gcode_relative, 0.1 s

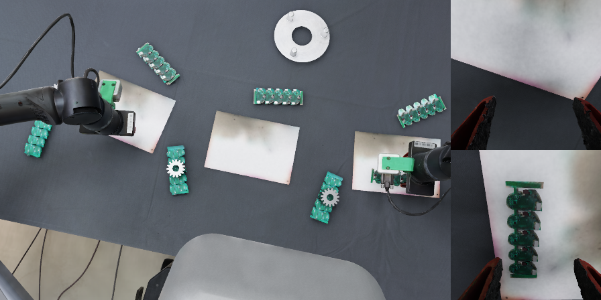R 365 -331 58, 1 0 -100, 100 5 1, 51. L 342 318 71, 1 1 -100, 13 -99 0, 60. Camera 213 51 919, 15 3 -99, 17 -98 0

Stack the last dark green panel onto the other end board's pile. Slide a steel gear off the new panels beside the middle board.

T1 G91 G1 X1.0 Y-0.8 Z-2.6 A-0.1 B-0.1 C0.1 S51.9
T2 G91 G1 X-11.3 Y-25.5 Z1.7 A0.1 B0.2 C1.8 S61.6
